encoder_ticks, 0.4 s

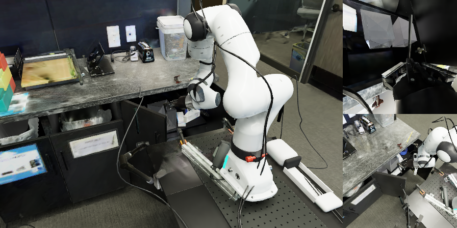R joints 13 46 -12 -123 140 118 -154, 617 131 296, 70 58 -42, -55 81 19, 9. Camera -589 482 1097, 78 -25 -57, -30 -95 0
2196,2574,1917,649,3644,3391,297,9

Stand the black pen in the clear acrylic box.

2212,2566,1910,647,3679,3370,279,0
